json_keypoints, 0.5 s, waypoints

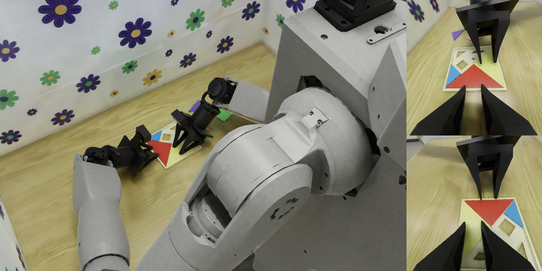R 432 117 19, -12 78 -62, 99 9 -8, 30. L 460 192 17, 11 -82 -56, -99 -7 -8, 30. Camera -206 431 1068, 50 -31 -81, -53 -85 0
{"right": {"points": [446.0, 23.9, 93.2, 407.0, 115.0, 21.1, 456.5, 119.5, 17.2]}, "left": {"points": [446.9, 290.5, 85.1, 434.9, 190.5, 15.3, 484.6, 194.1, 19.5]}}

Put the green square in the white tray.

{"right": {"points": [448.0, 28.2, 109.5, 394.8, 118.7, 39.1, 473.8, 125.9, 33.5]}, "left": {"points": [445.5, 290.3, 83.8, 433.5, 190.4, 13.6, 483.1, 194.4, 17.3]}}
